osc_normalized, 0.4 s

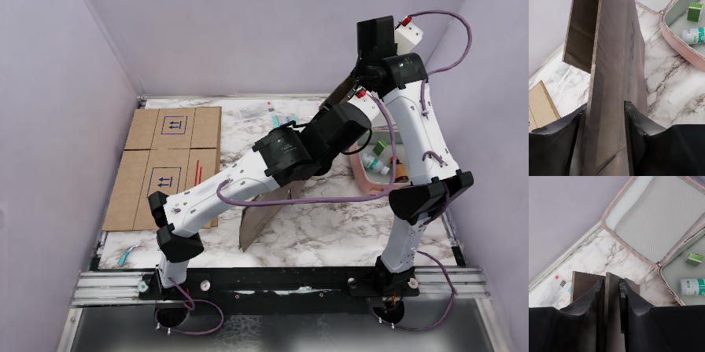R 485 -240 354, 78 -40 -49, -57 -77 -27, 14. L 285 -97 354, 82 -37 -43, -53 -77 -35, 35. Camera -114 44 854, 49 -1 -87, -1 -100 0

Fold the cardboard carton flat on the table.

[-0.020, -0.070, 0.190, -0.101, -0.149, -0.059, 0.68, -0.003, -0.008, -0.008, 0.009, 0.004, -0.020, 1.00]
